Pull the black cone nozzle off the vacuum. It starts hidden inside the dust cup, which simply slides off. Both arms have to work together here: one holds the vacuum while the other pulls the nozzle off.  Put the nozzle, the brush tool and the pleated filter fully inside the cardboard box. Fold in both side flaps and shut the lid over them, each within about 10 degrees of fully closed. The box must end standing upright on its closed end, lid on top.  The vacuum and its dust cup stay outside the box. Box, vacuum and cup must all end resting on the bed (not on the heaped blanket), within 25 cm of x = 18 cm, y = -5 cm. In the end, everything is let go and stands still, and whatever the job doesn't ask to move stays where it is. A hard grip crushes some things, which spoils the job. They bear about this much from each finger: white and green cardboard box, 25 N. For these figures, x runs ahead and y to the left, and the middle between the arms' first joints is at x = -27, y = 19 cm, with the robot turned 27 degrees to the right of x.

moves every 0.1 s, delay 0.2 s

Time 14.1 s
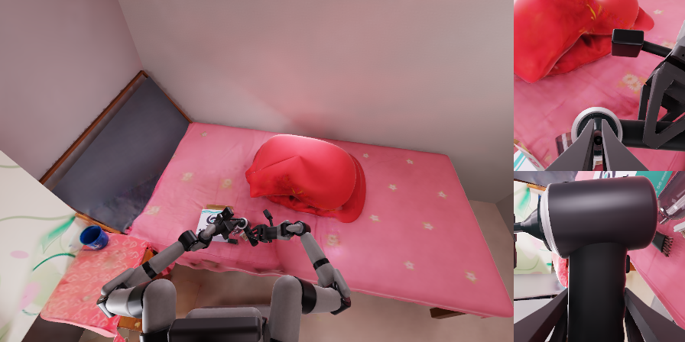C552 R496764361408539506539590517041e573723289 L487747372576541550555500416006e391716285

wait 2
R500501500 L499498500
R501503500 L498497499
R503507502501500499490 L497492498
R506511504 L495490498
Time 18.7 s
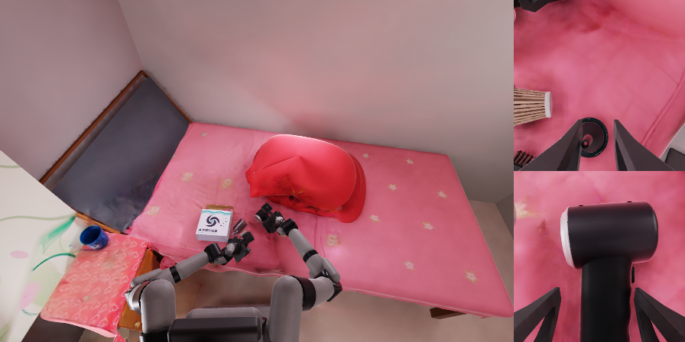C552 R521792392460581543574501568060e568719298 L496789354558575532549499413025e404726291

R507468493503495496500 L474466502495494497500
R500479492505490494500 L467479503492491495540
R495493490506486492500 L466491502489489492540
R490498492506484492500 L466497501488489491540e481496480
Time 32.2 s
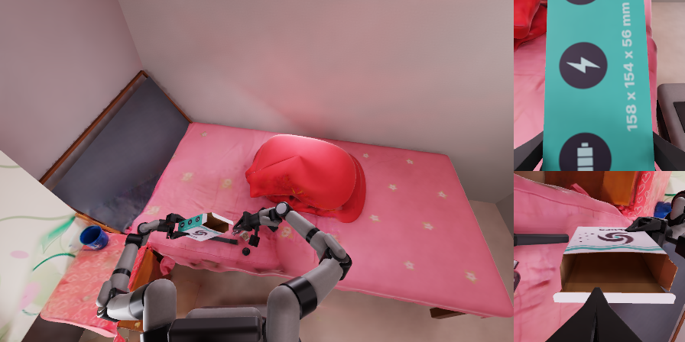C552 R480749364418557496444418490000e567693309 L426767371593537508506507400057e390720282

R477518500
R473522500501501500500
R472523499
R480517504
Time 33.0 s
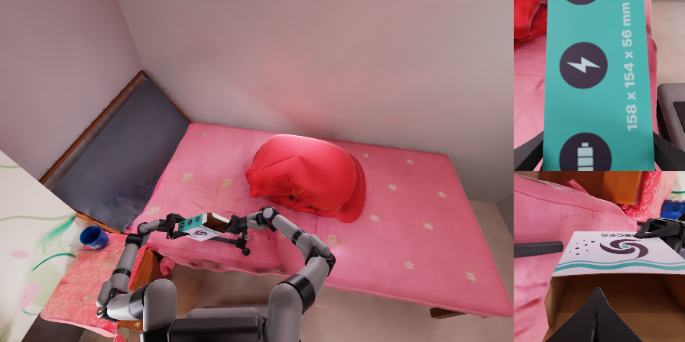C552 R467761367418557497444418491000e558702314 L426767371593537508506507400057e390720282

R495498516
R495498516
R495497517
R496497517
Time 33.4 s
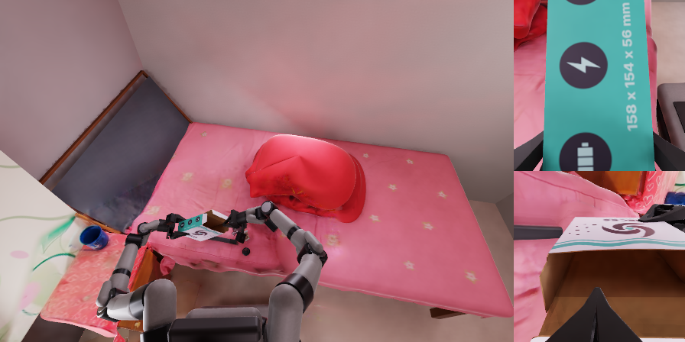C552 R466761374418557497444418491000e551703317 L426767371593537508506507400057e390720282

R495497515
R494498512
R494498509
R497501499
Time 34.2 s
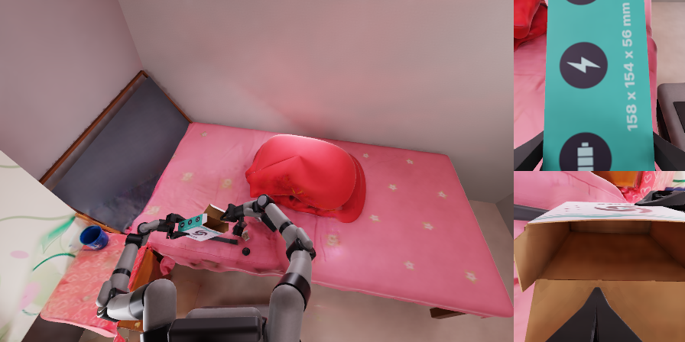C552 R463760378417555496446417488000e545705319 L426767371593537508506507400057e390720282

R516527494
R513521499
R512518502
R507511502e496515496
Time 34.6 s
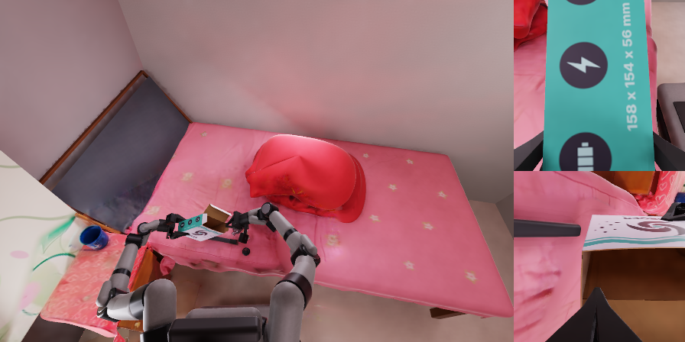C552 R470771375418557497444418490000e548711316 L426767371593537508506507400057e390720282

R503505500e498515495
R505500497
R509494496
R521486496501499497500
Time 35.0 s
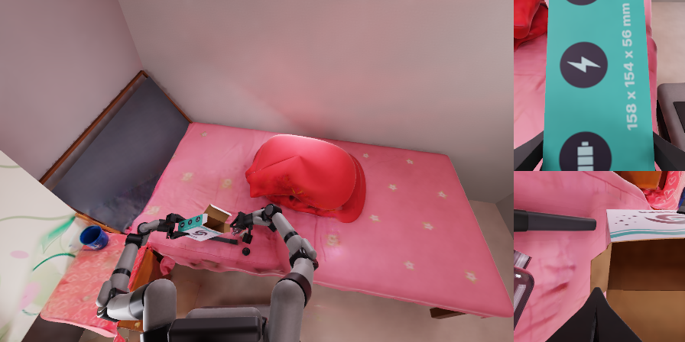C552 R473773375417555497445417490000e550713314 L426767371593537508506507400057e390720282

R535484495501500493500
R531491491501500486500e529485489
R523501487500500481500e524483490
R514506484500500480500
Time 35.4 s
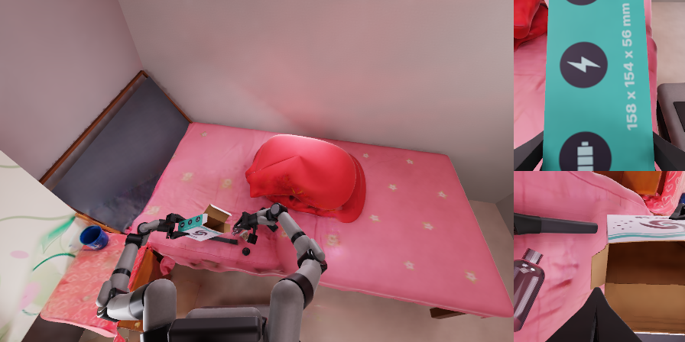C552 R484769373425566497434425489000e557709312 L426767371593537508506507400057e390720282

R510508486501500480500
R510505490501501480524
R512505491501501480524
R510506488501500480518
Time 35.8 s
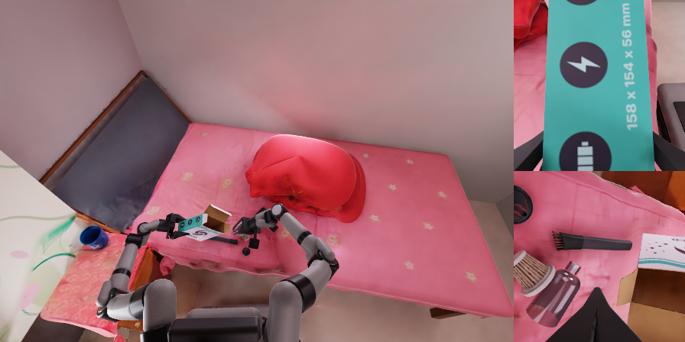C552 R486773367444583497418444489005e562703311 L426767371593537508506507400057e390720282

R509506488501500480500
R508505488501500481500
R507504489501501483500
R505502493501501488500
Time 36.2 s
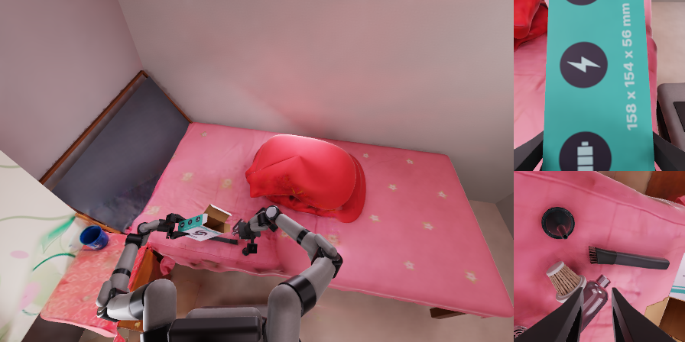C552 R490776361469595498406469487023e563697311 L426767371593537508506507400057e390720282

R505502494501500490500
R505503494501501490500
R503502493500500491500
R502501495500500493500
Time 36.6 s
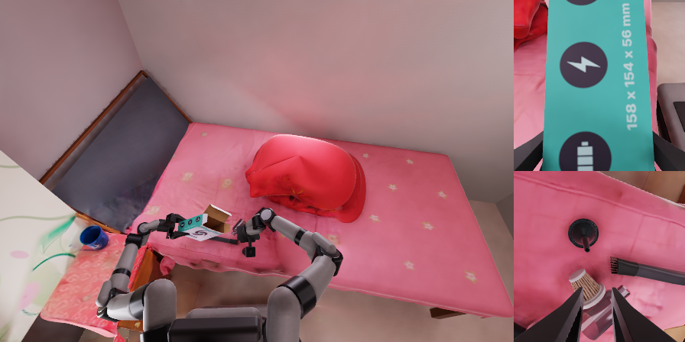C552 R493778358485599500402486488023e562694312 L426767371593537508506507400057e390720282

R501501496500500494500
R501502495500500494500
R501501494500500494500
R500500495500500494500
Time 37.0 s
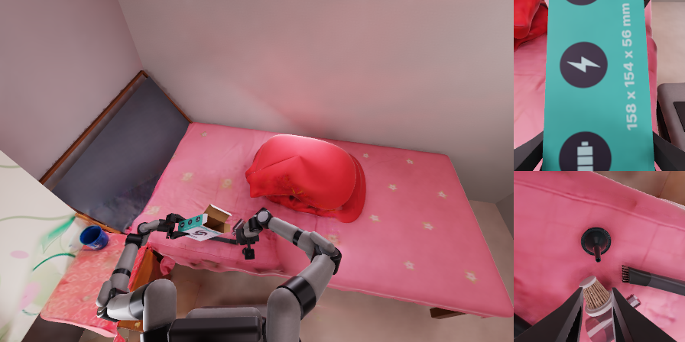C552 R494779357495600500401495488023e561693312 L426767371593537508506507400057e390720282

R500500497500500497500
R499499498
hold
hold
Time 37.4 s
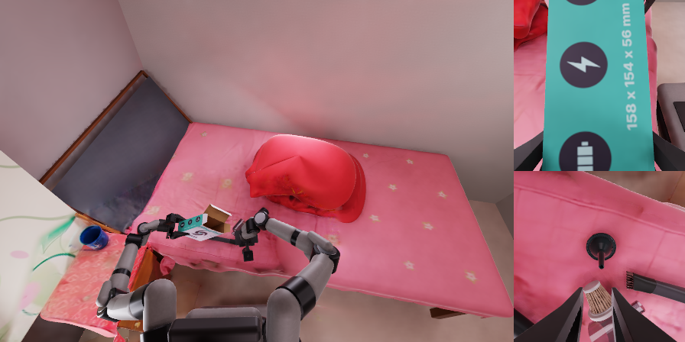C552 R494779356499600501401499487023e561693313 L426767371593537508506507400057e390720282

hold
hold
hold
hold
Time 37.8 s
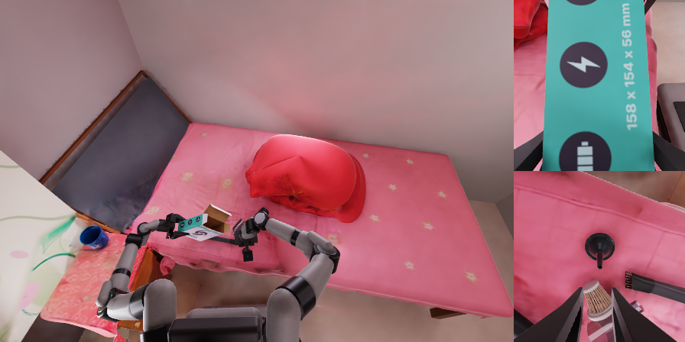C552 R494779355499600501401499487023e561693313 L426767371593537508506507400057e390720282

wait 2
R500505500
R500510499
R501519498501501500500
R500527496
R499527496
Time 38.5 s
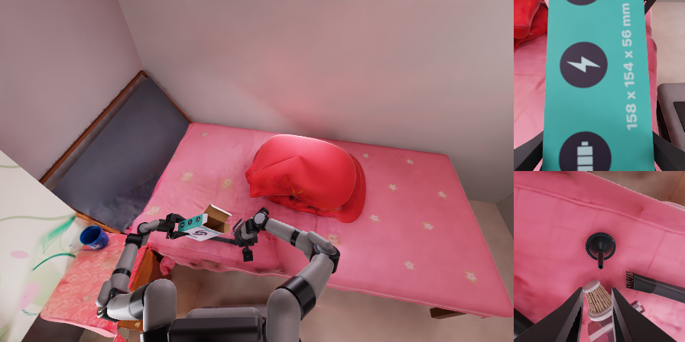C552 R494782356500600502401500488023e560694313 L426767371593537508506507400057e390720282

R499522499
R498517500
R499515500
R499511501
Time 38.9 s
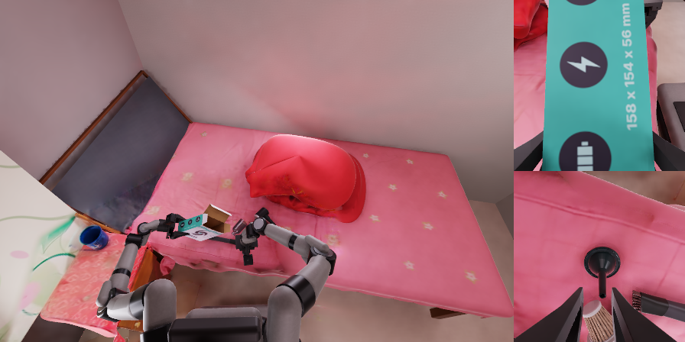C552 R495791355500600502401500488023e559699312 L426767371593537508506507400057e390720282

R499508501
R499504500500500500495
R499502500500500500495
R499501501500500500495
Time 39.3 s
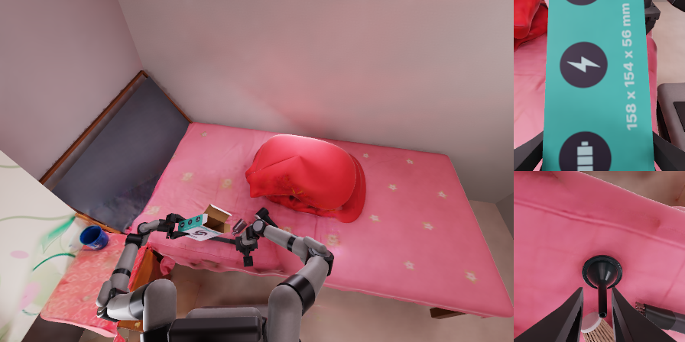C552 R494794355500600502401500488021e558701313 L426767371593537508506507400057e390720282

R499501501500500500495
R500501501500500500495
R501501501500500500495
R501501500500500500495
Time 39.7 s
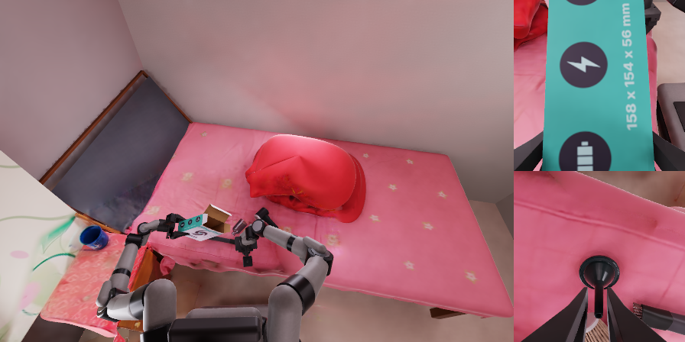C552 R494794355500600502401500488013e558701313 L426767371593537508506507400057e390720282

R500500500500500500495
R500500500500500500495
R500500501500500500495
R500500501500500500495
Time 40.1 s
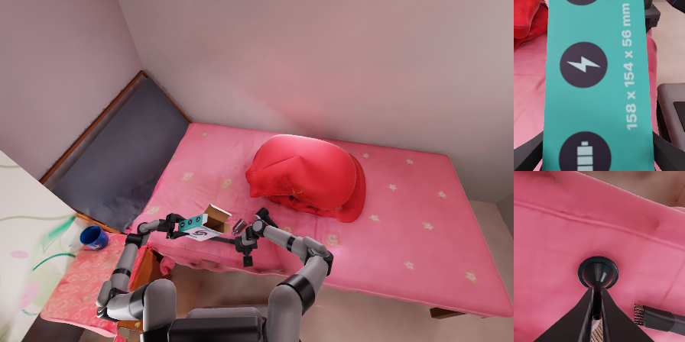C552 R494794355500600501401500489006e558702313 L426767371593537508506507400057e390720282

R500500500501500500495
R500500500500500500495
R501495500500500500507
R501489499
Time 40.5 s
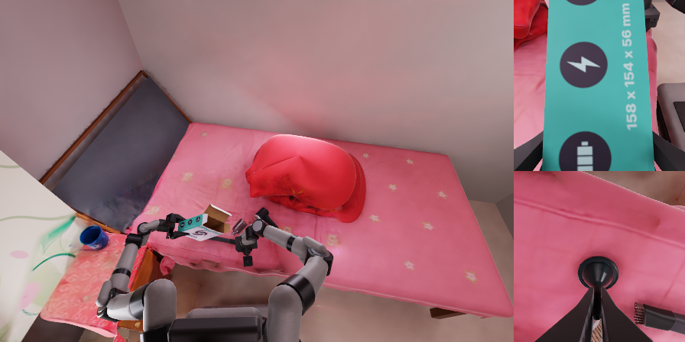C552 R494794355500600502401500488005e558701313 L426767371593537508506507400057e390720282

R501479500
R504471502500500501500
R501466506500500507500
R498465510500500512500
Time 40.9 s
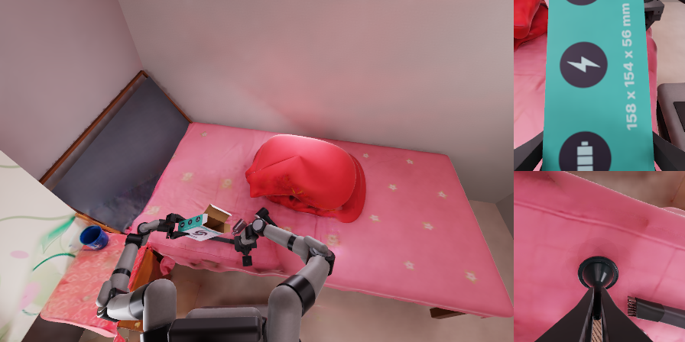C552 R493788354498600501401498488006e560698312 L426767371593537508506507400057e390720282

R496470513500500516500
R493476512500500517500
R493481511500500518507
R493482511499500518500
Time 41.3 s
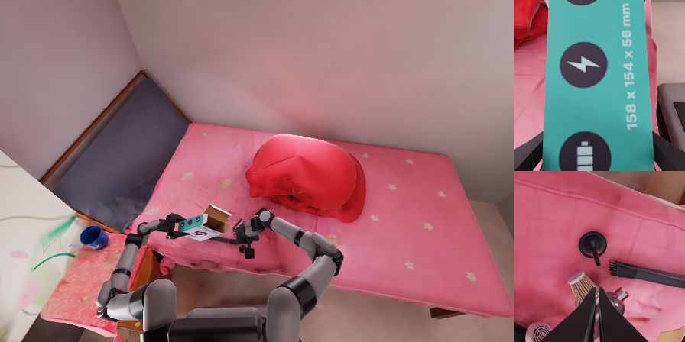C552 R490774360477597501403477488002e564694311 L426767371593537508506507400057e390720282

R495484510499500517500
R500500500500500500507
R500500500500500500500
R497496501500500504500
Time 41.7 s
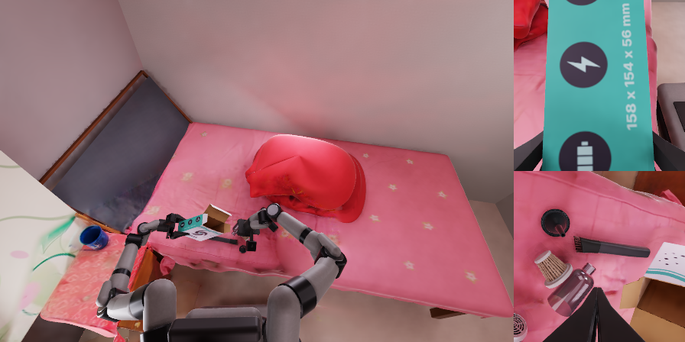C552 R489769364461592501409461488000e565695310 L426767371593537508506507400057e390720282

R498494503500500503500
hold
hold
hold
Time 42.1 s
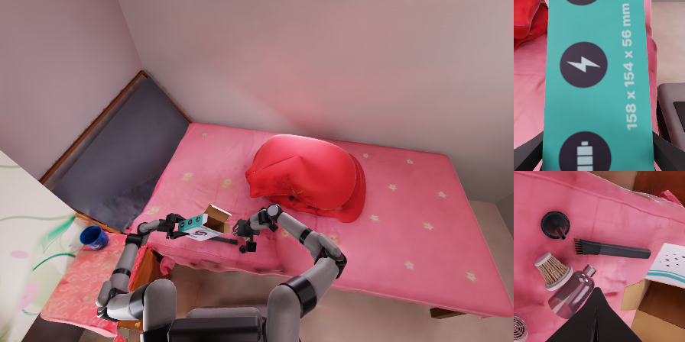C552 R487769363457591499410458489000e565695310 L426767371593537508506507400057e390720282

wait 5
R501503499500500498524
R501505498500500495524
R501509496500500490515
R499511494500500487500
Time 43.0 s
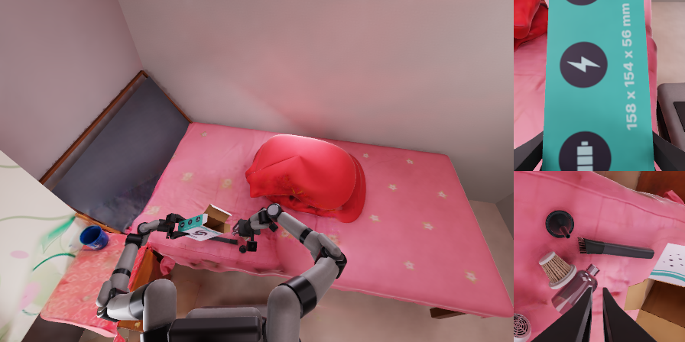C552 R489770363462592499408462488021e565694310 L426767371593537508506507400057e390720282

R499511494500500486500
R498509495500500487500
R497506497500500491500
R498505498500500493500
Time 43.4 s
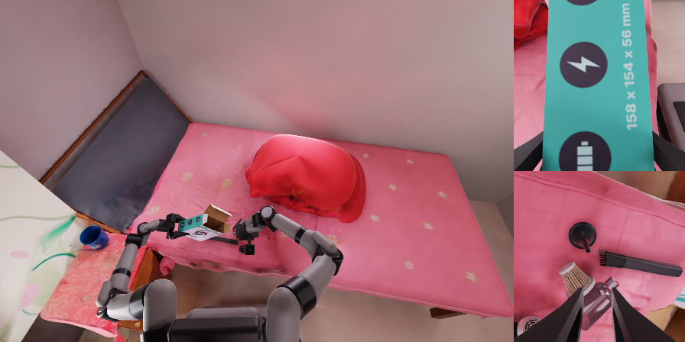C552 R490775360481598500403481488023e562693312 L426767371593537508506507400057e390720282

R500506498500501493500
R499506498500500494500
R498505497500500495500
R499504498500501495500
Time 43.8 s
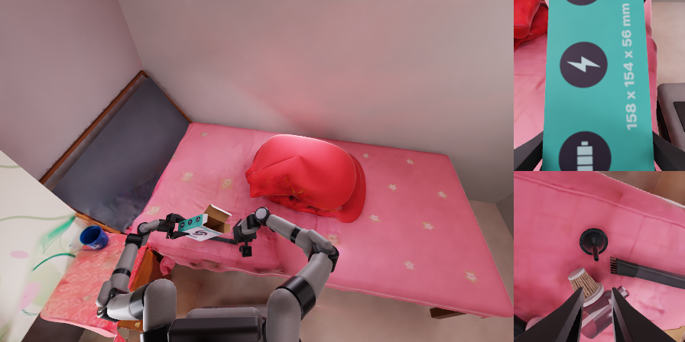C552 R490777359492600500401492487023e559693314 L426767371593537508506507400057e390720282

R499504498500501495500
R498504498500500495500
R498503498
R497501499
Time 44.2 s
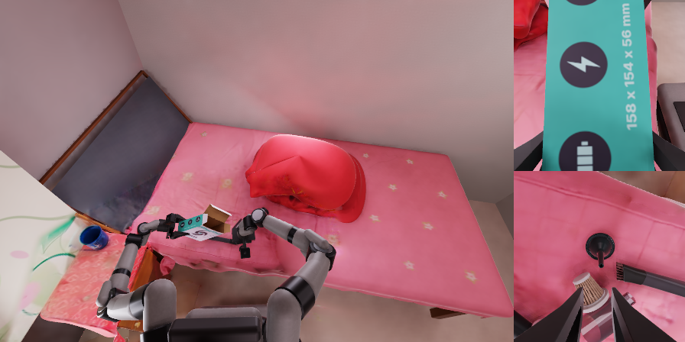C552 R491779358500600500401500487023e558693315 L426767371593537508506507400057e390720282

hold
hold
hold
R498506500
R498511499501501501500
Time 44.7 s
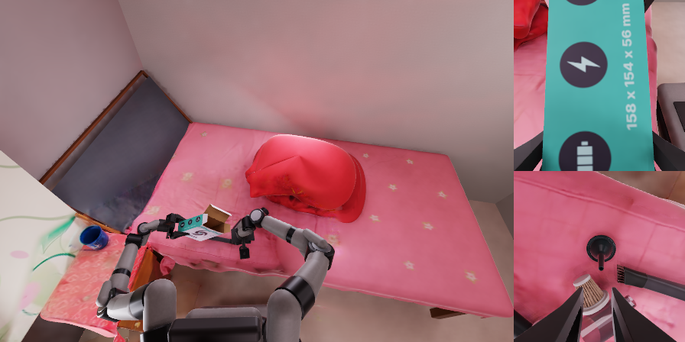C552 R490779358500600500401500487023e557694315 L426767371593537508506507400057e390720282

R498519499
R497527496500501502500
R497519496
R497515497
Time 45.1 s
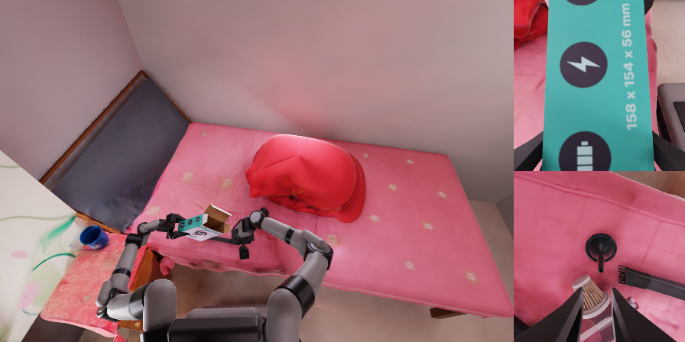C552 R490785359500600502401500489023e556696315 L426767371593537508506507400057e390720282

R497515500
R498511500
R498511498
R498510500
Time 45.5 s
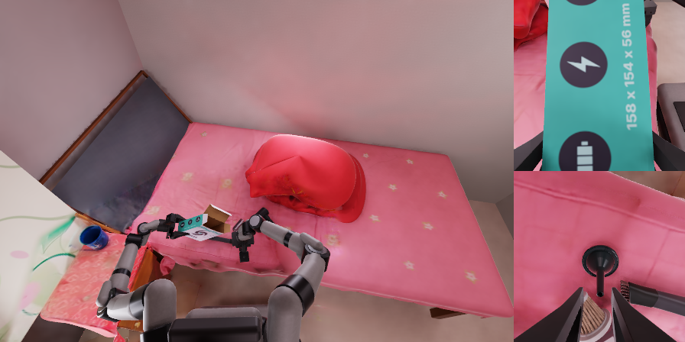C552 R490791358500600501401500489023e554700315 L426767371593537508506507400057e390720282

R498509500
R497506500
R497504500
R497502501501499502495
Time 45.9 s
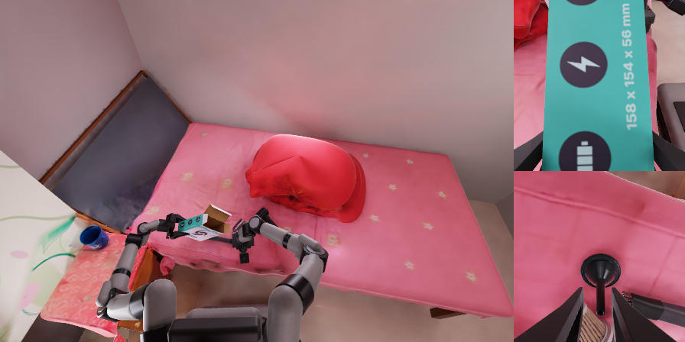C552 R490794358500600501401500489023e554702315 L426767371593537508506507400057e390720282

R498501501501499501495
R499500500500500501495
R499500500500500501495
R499500500500500501495
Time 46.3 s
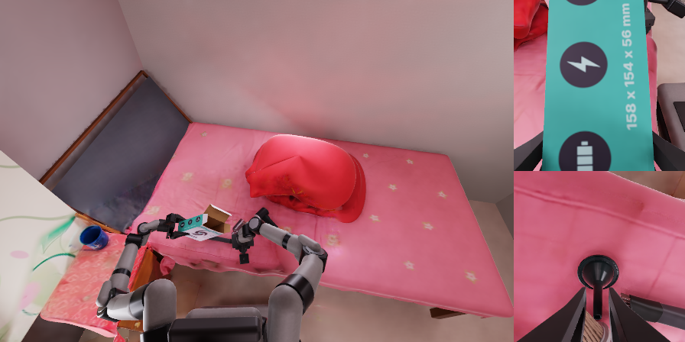C552 R490794358499600502401499489018e554703315 L426767371593537508506507400057e390720282

R499500500500500501495
R499500500500500500495
R500500500500500500495
R500500500500500500495
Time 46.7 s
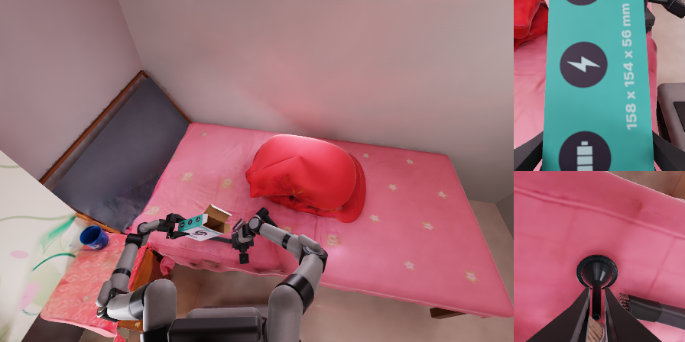C552 R490794358498600502401499489009e554703315 L426767371593537508506507400057e390720282

R500500500500500500495
R500500500500500500495
R500500500500500500495
R500500500500500500495
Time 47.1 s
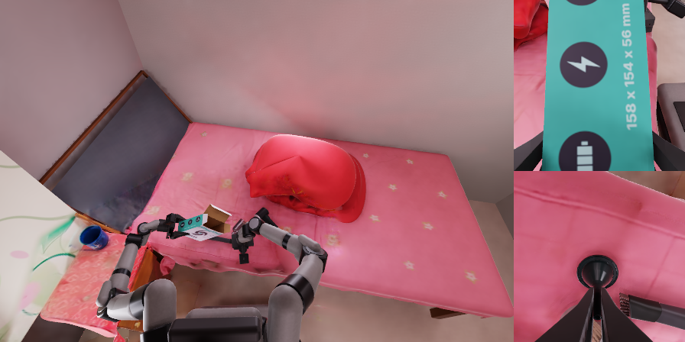C552 R489794358498600502401498489005e554703315 L426767371593537508506507400057e390720282

R500496500500500500507
R500493500
R499491500
R501491500
R502494501
R502497501
hold
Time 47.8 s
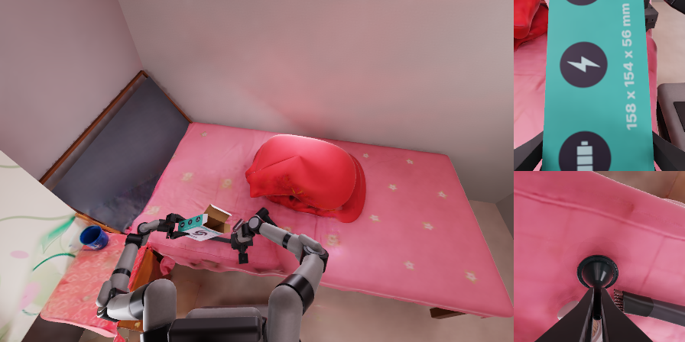C552 R489792357497600502401498488006e554702315 L426767371593537508506507400057e390720282

hold
hold
hold
hold
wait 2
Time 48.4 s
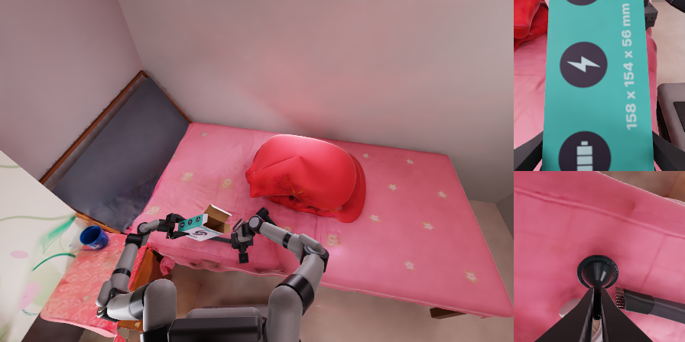C552 R489792358498600502401498489006e555701315 L426767371593537508506507400057e390720282

hold
R501495499
R502489499
R502476503500500502500
R503468505500500505500
R500468510501499512500
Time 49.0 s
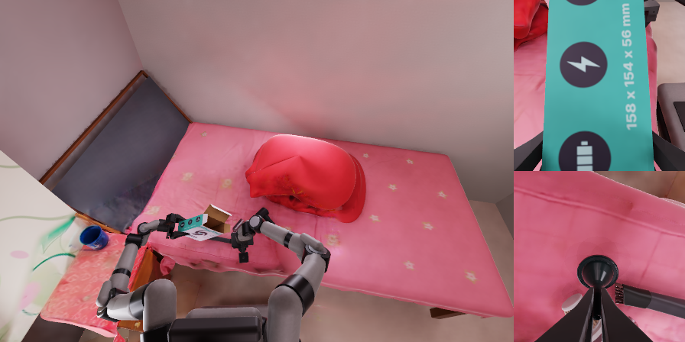C552 R489785357495600500401495488006e557698314 L426767371593537508506507400057e390720282

R497472513501500517500
R496478511500501519500
R495480510499500519500
R494482510499500519500
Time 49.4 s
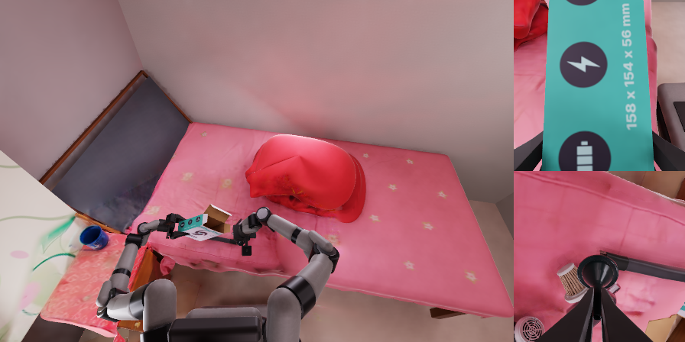C552 R487773362475597501404475488006e561694313 L426767371593537508506507400057e390720282

R495484510499500518500
R496485510499500518500
R494484510499500519500
R493485510499500519500
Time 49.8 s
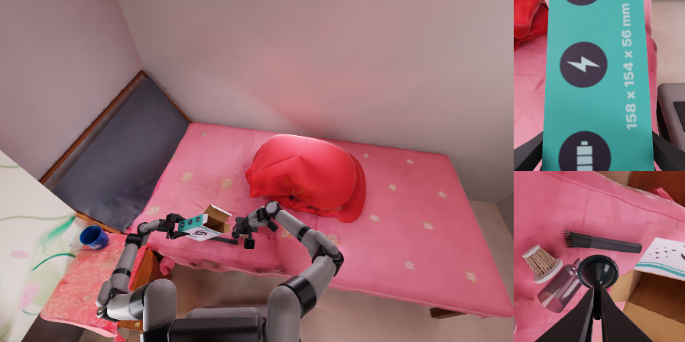C552 R484764366449586499415449487006e563696311 L426767371593537508506507400057e390720282

R492486509499500519500
R491491507499500516500
R488495504499500512500
R490498503499500509500
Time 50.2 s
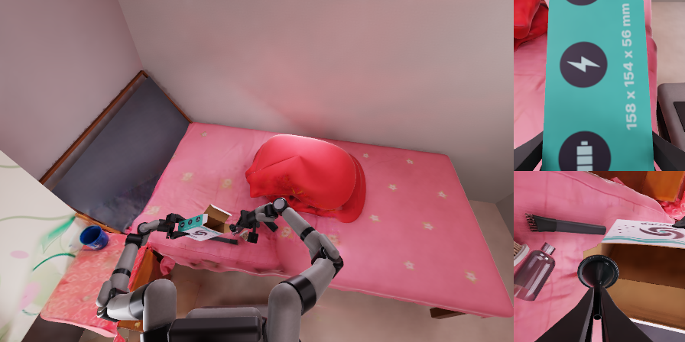C552 R482757371429570498430429488006e563700311 L426767371593537508506507400057e390720282

R492498503500500507500
R494499503500500506500
R494499502499500506500
R494500502499500505500
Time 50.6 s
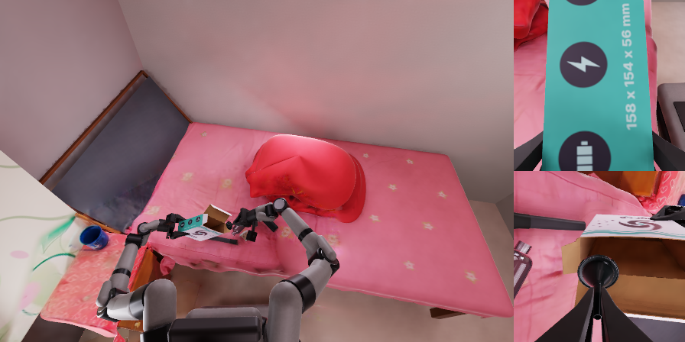C552 R479756372422563498438422488006e562704311 L426767371593537508506507400057e390720282

R494500502500500505500
R494500502500500505500
R497501501
R499502500
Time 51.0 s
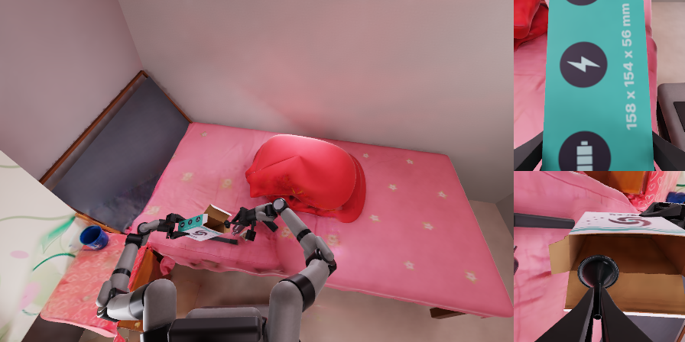C552 R477755373418557498443419489006e560706312 L426767371593537508506507400057e390720282

R499500500
hold
R496505501
R494509502500499501500
R489515501500498502500
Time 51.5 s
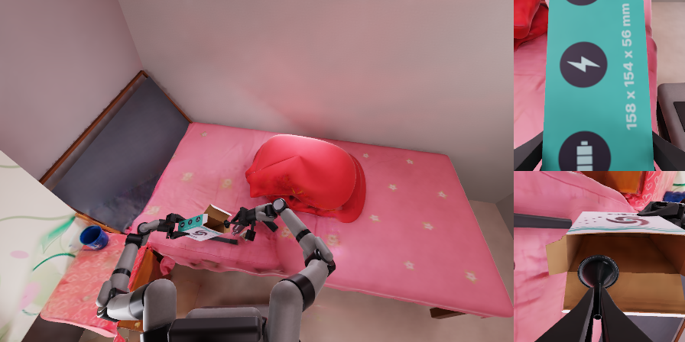C552 R476756374418557498444418489006e559708312 L426767371593537508506507400057e390720282

R484518502
R479517500
R478514499
R479512500
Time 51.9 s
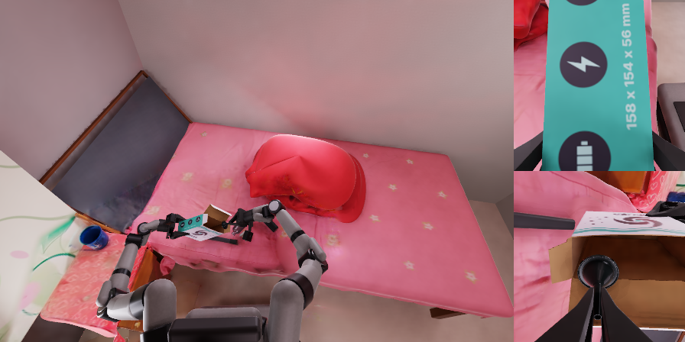C552 R471763374417556496445418488006e553712313 L426767371593537508506507400057e390720282

R479514501
R479514500
R478513500
R480512500
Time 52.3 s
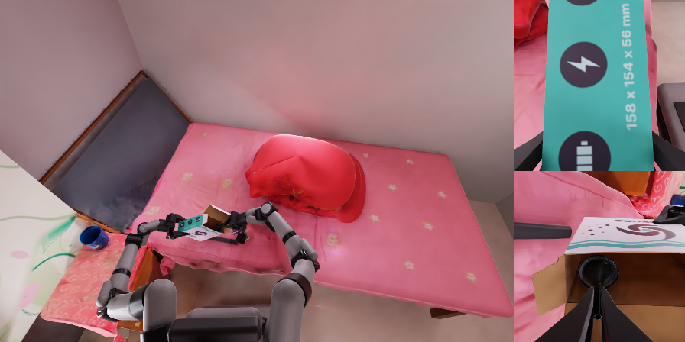C552 R464768374417556496445418488006e547716315 L426767371593537508506507400057e390720282

R482511500
R488507500
R492504501
R497501502501501501514
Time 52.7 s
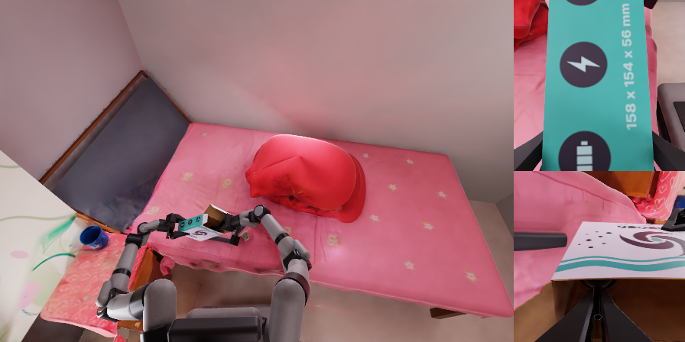C552 R457772373417556496445417488006e542718315 L426767371593537508506507400057e390720282

R499501502501501501511
R500501501500500500506
hold
hold
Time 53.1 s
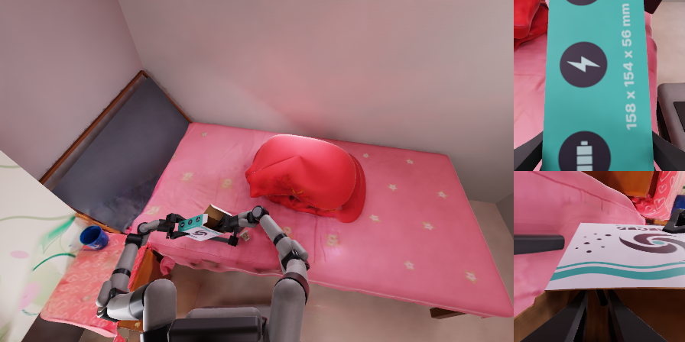C552 R456773373417555496446417488016e541719315 L426767371593537508506507400057e390720282

hold
R505496501
R511492501
R520486500
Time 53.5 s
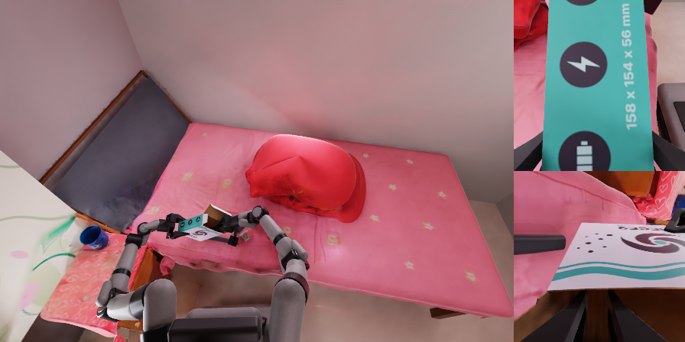C552 R456773373417555496446417488016e542718315 L426767371593537508506507400057e390720282

R530483501
R535483501501500498500
R537484501502500496500
R524491500501500497500
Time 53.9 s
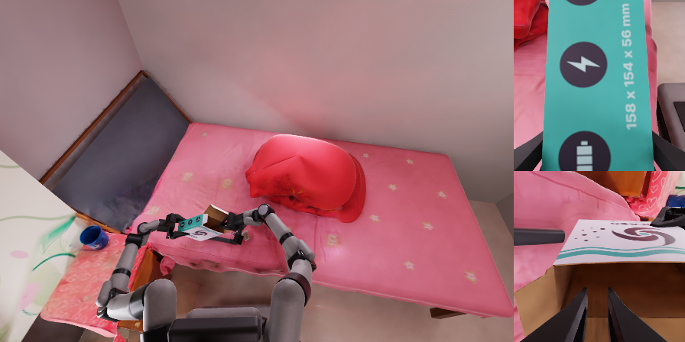C552 R465766373416554496447416488016e548715314 L426767371593537508506507400057e390720282

R520501499504497491500
R520506496507495486500
R519510495509494483537
R520512498509495483537
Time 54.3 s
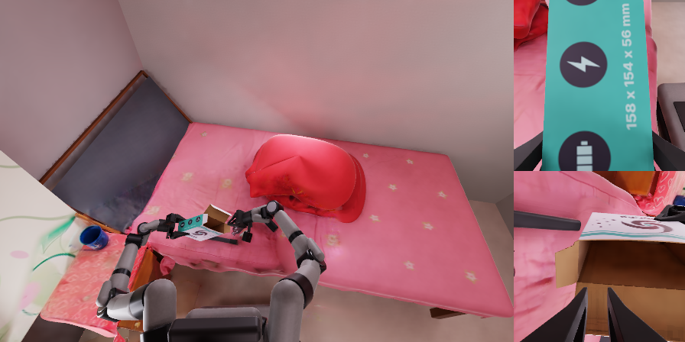C552 R474765373422563497439423481016e555711313 L426767371593537508506507400057e390720282

R517514497508495484523
R515513497509495484506
R516513498509495483500
R516512498509494483500
